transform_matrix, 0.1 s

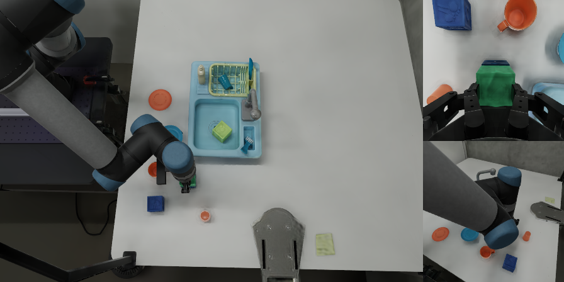R 505 -289 109, 0 -1 -100, -7 100 -1, 42. Camera 594 -456 1095, -1 29 -96, 100 2 0
matrix: -0.998 -0.067 -0.002 0.505 -0.067 0.998 -0.008 -0.289 0.002 -0.008 -1.000 0.109; gripper: 0.042

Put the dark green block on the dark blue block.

matrix: -0.998 -0.067 -0.004 0.506 -0.067 0.998 -0.006 -0.287 0.005 -0.005 -1.000 0.098; gripper: 0.002
